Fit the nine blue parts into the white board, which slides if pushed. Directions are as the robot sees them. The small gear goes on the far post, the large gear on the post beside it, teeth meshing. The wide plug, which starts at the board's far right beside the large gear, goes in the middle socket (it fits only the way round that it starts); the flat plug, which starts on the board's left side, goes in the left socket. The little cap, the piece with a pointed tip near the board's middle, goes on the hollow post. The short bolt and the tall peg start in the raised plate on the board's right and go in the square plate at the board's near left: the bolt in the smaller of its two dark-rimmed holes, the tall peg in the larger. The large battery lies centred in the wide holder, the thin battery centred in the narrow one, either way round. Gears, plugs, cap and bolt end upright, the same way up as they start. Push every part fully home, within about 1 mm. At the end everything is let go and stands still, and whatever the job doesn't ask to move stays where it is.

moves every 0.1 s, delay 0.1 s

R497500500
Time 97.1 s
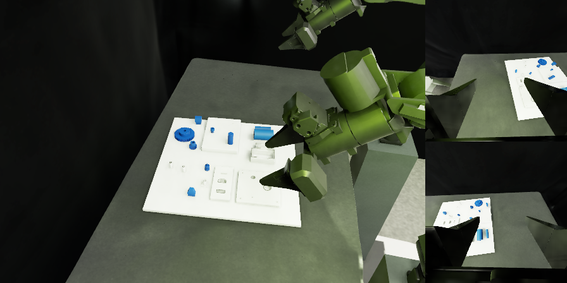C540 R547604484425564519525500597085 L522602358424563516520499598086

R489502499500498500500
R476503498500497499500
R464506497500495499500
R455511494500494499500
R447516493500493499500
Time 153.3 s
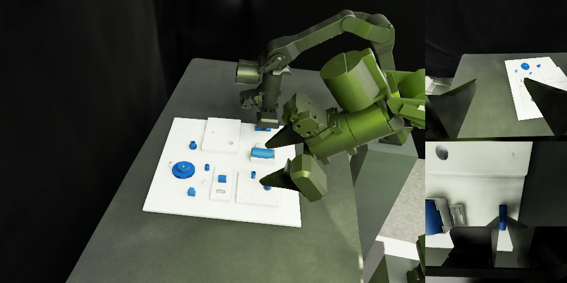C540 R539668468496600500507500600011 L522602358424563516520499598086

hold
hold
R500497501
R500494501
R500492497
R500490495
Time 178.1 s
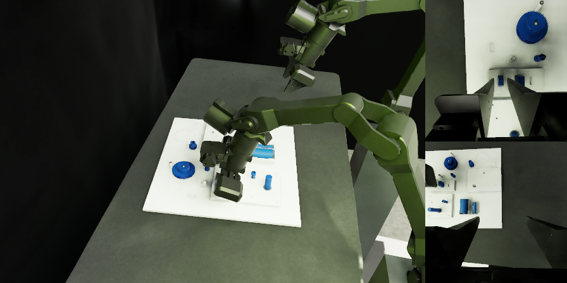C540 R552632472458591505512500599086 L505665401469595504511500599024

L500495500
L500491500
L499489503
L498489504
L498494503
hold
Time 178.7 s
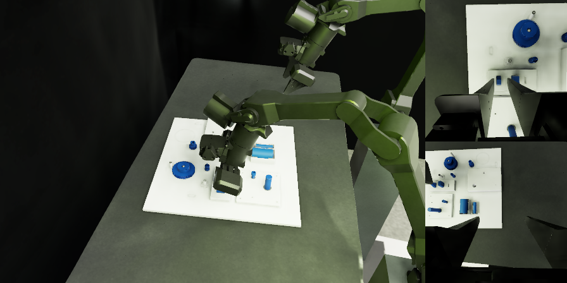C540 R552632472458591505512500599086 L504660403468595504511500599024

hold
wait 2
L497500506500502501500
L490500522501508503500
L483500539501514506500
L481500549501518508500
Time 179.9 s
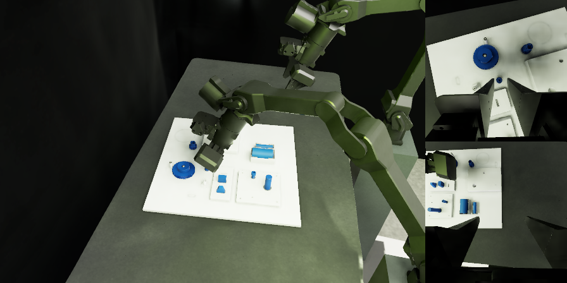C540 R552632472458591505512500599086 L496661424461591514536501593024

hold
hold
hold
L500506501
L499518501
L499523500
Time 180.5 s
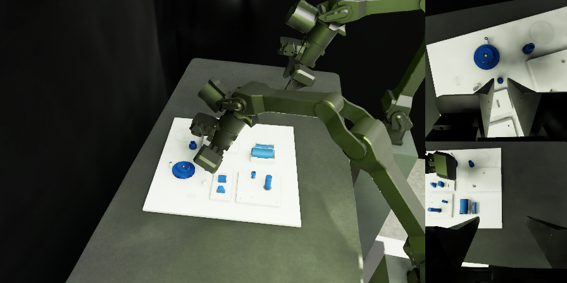C540 R552632472458591505512500599086 L496664424461591515536501593024

L500514499
L501504500
hold
hold
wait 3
L500499500500501501482
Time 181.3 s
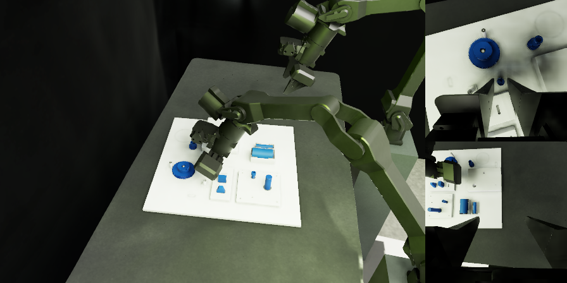C540 R552632472458591505512500599086 L496668423461591514536501593024

L500500500500501501482
L500501500500500500494
hold
hold
hold
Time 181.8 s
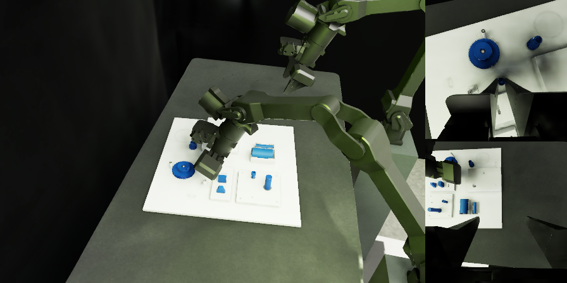C540 R552632472458591505512500599086 L496668423461591515537501593010

L500497500
L500493500
L500488495
L499484491
L499489493
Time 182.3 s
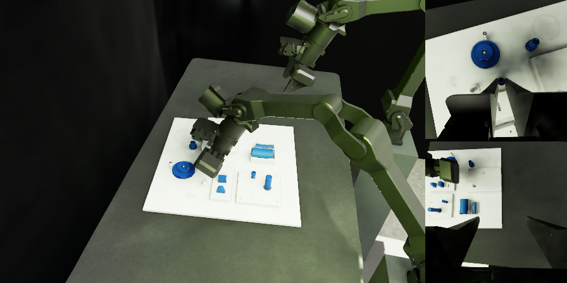C540 R552632472458591505512500599086 L496664422460591515536501593010

L500496498
hold
hold
hold
hold
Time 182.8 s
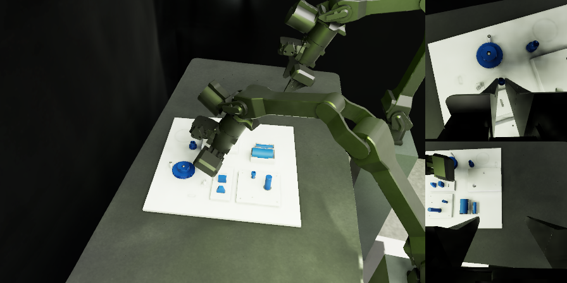C540 R552632472458591505512500599086 L496663421460591514537501593010

L498500488
L496500463
L495500455
L498500474
L500500495
L501500502
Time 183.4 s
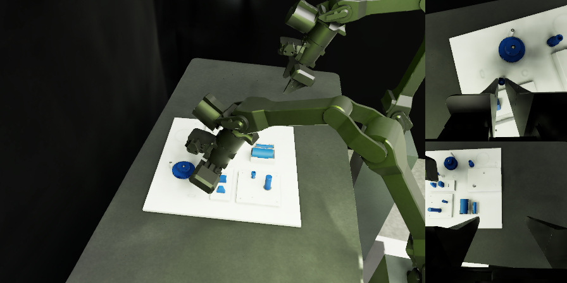C540 R552632472458591505512500599086 L494662408460591514537501593010

hold
hold
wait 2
L500502499499500499490
L501504500
L500503500
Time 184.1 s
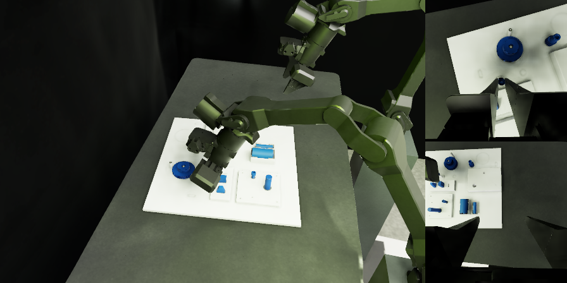C540 R552632472458591505512500599086 L495663409461591514537501593010

L500503500
L500503500
L500504499
L500503499
L501503500
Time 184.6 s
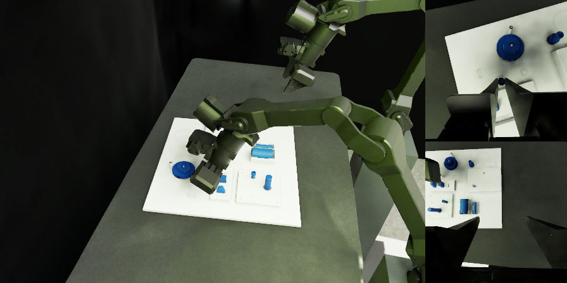C540 R552632472458591505512500599086 L495664409461591514537501593010

L501503501
L501504501
L500505500
L499505499
L500504499
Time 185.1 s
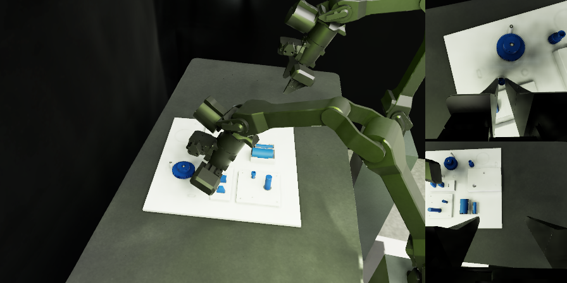C540 R552632472458591505512500599086 L495665409461591515537501593010

L500503500
L501502500
L501503499
L500503500
L500504500
L501503500
L501503499
L500500500
L500497500
L499497500500500500517
L499499500500500501517
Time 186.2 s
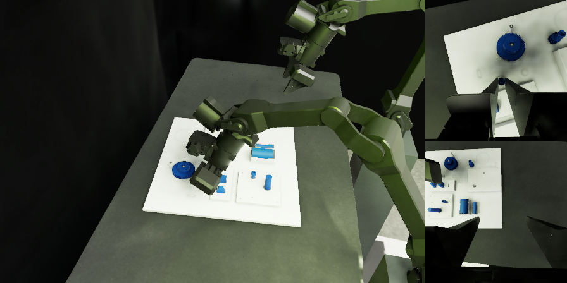C540 R552632472458591505512500599086 L495665409461591514537501593010

L500500500500500501516
hold
hold
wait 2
L500491500
L500483500
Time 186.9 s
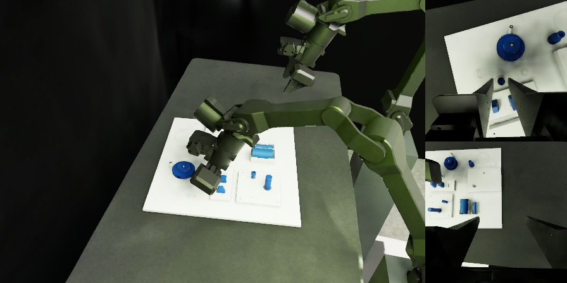C540 R552632472458591505512500599086 L495664409461591514537501593026

L499482502
L499487505
L499494503
L500499501
hold
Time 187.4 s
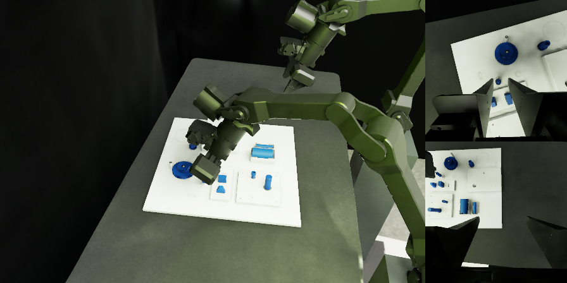C540 R552632472458591505512500599086 L494658410460591514537501593026

hold
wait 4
L496500509501502502500
L488502529504506507500
L481505555508511512500
L480504572510515517500
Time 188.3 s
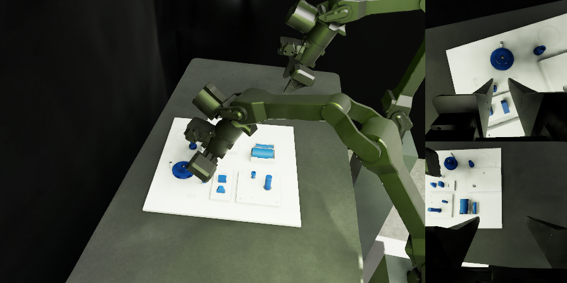C540 R552632472458591505512500599086 L490660420454586522543501590026

L483504575510515518500
L489501565509513516500
L495499543506508510500
L498500517502503504500
L500500504
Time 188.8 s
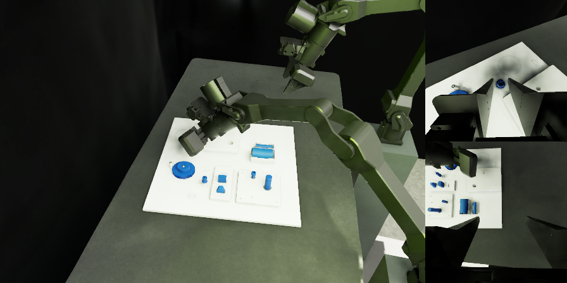C540 R552632472458591505512500599086 L485661447443571541559501580026

hold
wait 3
L500504500
L499511500
L499514499
L499509498
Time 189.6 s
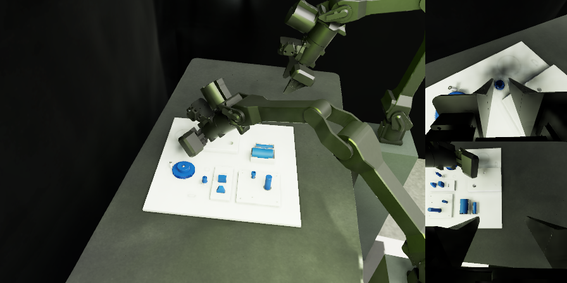C540 R552632472458591505512500599086 L485664447443571541559501581026

L500503500
hold
hold
hold
L500499501501500500481
L501500501501500500481
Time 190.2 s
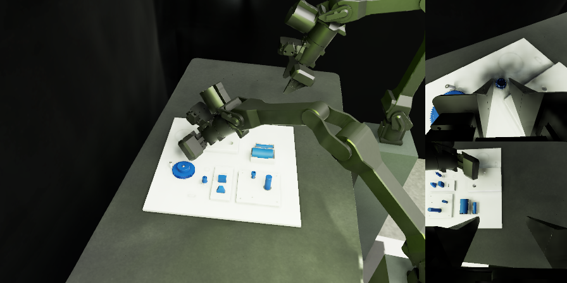C540 R552632472458591505512500599086 L485665446443571541559501581020

L501500500500500500492
L500501499500500500495
hold
hold
L500498500
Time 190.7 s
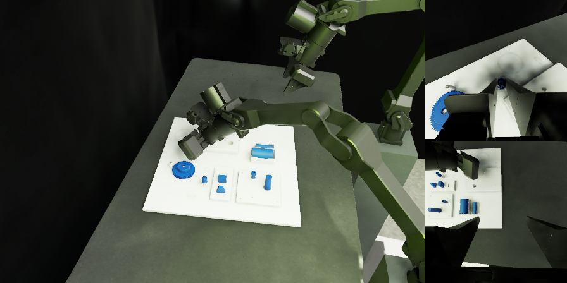C540 R552632472458591505512500599086 L485665446443571541559501581012

L500495499
L496484494
L493474489
L493480492
L497492498
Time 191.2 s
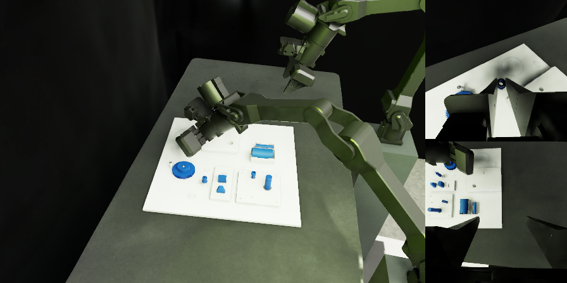C540 R552632472458591505512500599086 L482658443442571541559500581012

hold
hold
hold
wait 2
L486502481
L462503447499501500490
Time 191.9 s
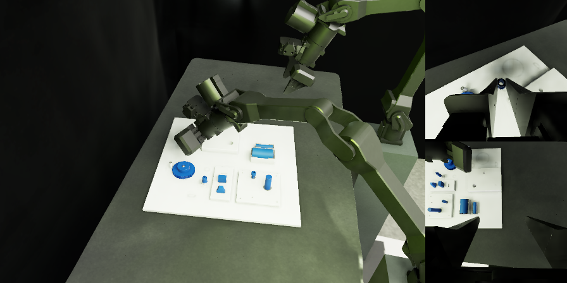C540 R552632472458591505512500599086 L482658443443571542559500581012

L456503435
L475501462
L496502493
L503500505
hold
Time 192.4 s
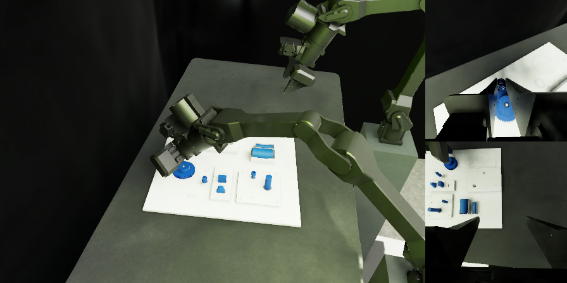C540 R552632472458591505512500599086 L470659426444571542560501580012

hold
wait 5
L500501500
L501503500
L501504500
L501504500
